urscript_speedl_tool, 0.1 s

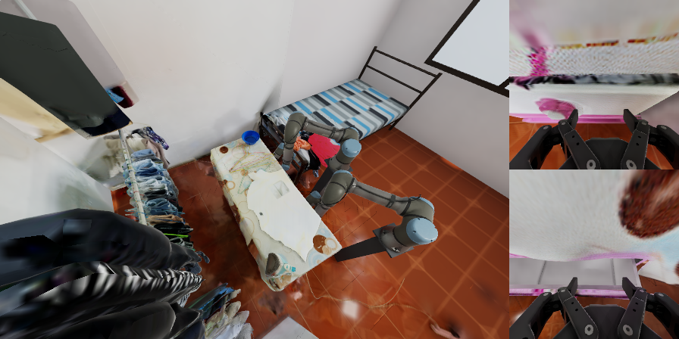R 142 1439 988, -50 82 -27, -48 0 88, 87. L 369 1528 521, -62 71 -34, -47 1 88, 88. Camera 1715, 1 83 56, 100 -1 0

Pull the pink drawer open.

speedl(in_tool([-0.028, -0.011, 0.084, -0.02, -0.11, 0.03]), a=5) # right
rq_move(1) # right
speedl(in_tool([-0.068, -0.029, -0.097, 0.00, 0.00, 0.00]), a=5) # left
rq_move(0) # left
